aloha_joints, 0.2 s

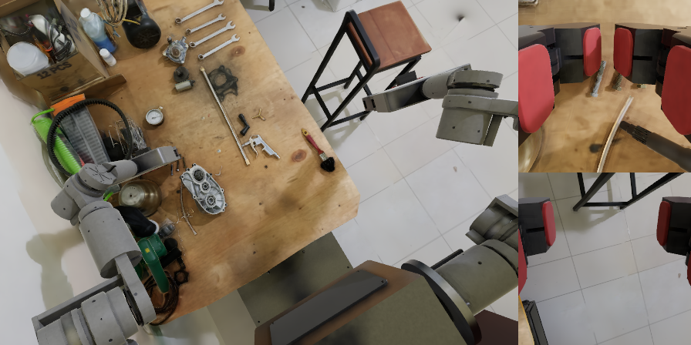R joints 53 65 121 102 110 -63 -118, 439 -497 227, 26 -30 -92, -23 -94 24, 106. L joints -33 107 114 -58 -45 -59 -156, 653 204 38, 25 -17 -95, -19 -97 12, 20. Camera 292 40 1056, 15 -9 -98, -49 -87 1
[-0.568, 1.864, 1.985, -1.012, -0.787, -1.022, -2.720, 0.19, 0.931, 1.129, 2.105, 1.782, 1.925, -1.091, -2.060, 1.00]

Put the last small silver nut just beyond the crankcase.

[-0.587, 1.868, 1.984, -0.996, -0.775, -1.050, -2.745, 0.62, 0.931, 1.129, 2.105, 1.782, 1.925, -1.091, -2.060, 1.00]
